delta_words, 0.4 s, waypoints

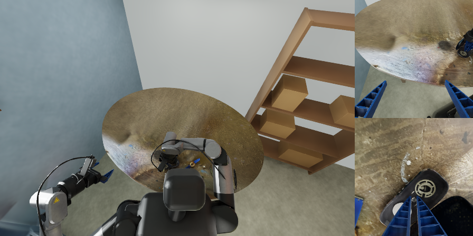R -56 1024 423, -3 100 -6, -88 0 47, 9. L -412 827 321, 32 60 74, 92 -2 -39, 101. Camera 1039, 0 77 64, 100 0 0

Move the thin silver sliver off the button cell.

R up 13 tipaway 0 close 1
